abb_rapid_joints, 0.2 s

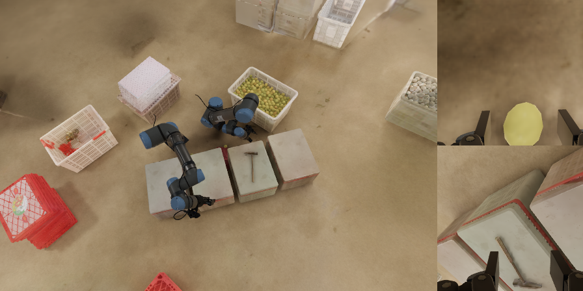R joints -109 -121 -57 -92 127 47, 709 -259 500, 6 60 -80, -78 -46 -41, 43. L joints -70 -139 -153 32 112 -67, 281 360 18, -8 40 -91, 98 19 0, 55. Camera 1175 -363 2165, -41 19 -89, 54 84 -7
T_ROB_R: MoveAbsJ [-109.0,-120.7,-57.0,-91.6,127.0,46.8], vmax, fine, tool0;
T_ROB_R: g_MoveTo 42.8;
T_ROB_L: MoveAbsJ [-70.3,-139.0,-153.0,31.6,112.4,-66.6], vmax, fine, tool0;
T_ROB_L: g_MoveTo 55.4;

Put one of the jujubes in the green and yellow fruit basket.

T_ROB_R: g_MoveTo 42.6;
T_ROB_L: MoveAbsJ [-69.8,-139.6,-153.0,32.1,111.9,-66.1], vmax, fine, tool0;
T_ROB_L: g_MoveTo 41.9;
